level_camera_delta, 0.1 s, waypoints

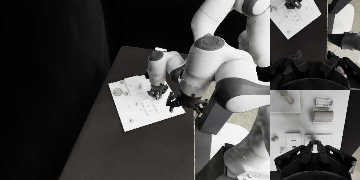R 141 845 679, 13 99 3, 93 -13 33, 11. L 190 585 388, 0 100 1, 97 0 -26, 85. Camera 890, 0 75 66, 100 0 0

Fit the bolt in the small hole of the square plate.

R505501501497500515489
